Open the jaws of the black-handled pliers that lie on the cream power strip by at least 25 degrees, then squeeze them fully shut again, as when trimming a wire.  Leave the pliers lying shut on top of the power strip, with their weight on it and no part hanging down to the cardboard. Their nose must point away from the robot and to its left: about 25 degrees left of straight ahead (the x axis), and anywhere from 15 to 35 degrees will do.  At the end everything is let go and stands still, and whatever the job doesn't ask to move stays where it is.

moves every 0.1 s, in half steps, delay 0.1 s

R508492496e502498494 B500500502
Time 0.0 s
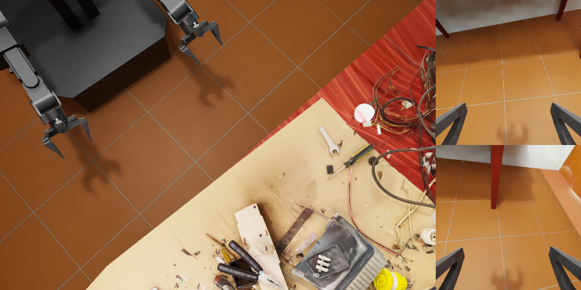C578 R386779303542552426420483442099e311754394 L494779388559554439423513437099e427755485

R524474485501496496500e505492471
R556446472500492490500e513484440
R584410459497486488500e523470407
R593386447496482489500e525454381
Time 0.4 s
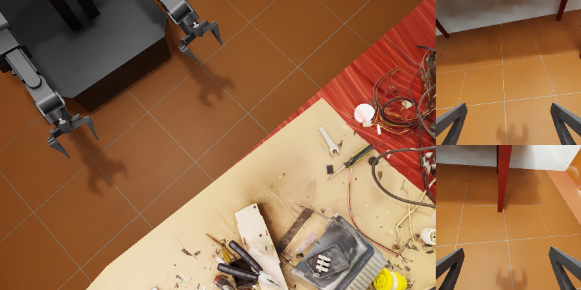C578 R395773302548551429422489439099e314752387 L494779388559554439423513437099e427755485

R598376451499482492500e529438369
R600370458501478496500e531420360
R593362463500476500500e529398356
R572362462501480506500e524378360
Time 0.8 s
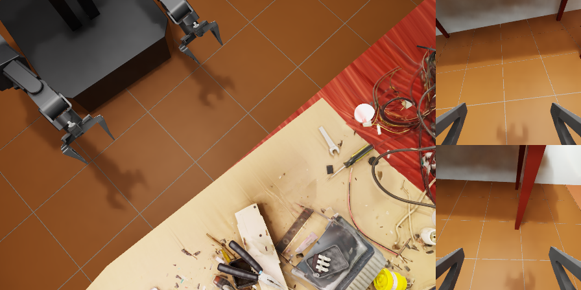C578 R417748296563549439432497427099e321740363 L494779388559554439423513437099e427755485

R549370465503482512500e516360369
R527380465505486519500e507346385
R497390460506492525500e498336400
R471396453508500529500e485332421
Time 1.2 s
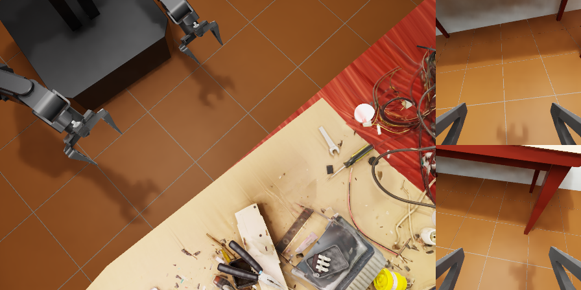C578 R429723294567558453443499418099e325713339 L494779388559554439423513437099e427755485

R444406448510508530500e475334441
R426412446512514527500e465342461
R409422448513518525500e455354476
R399428451515520524500e452370491
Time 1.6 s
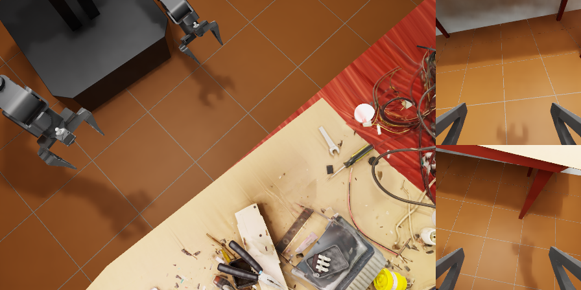C578 R421705288553574459442497419099e322682327 L494779388559554439423513437099e427755485

R397434457515522519500e452386501
R405444463515522514500e455408506
R415456470513520512500e460428510
R433468476511518508500e468448509
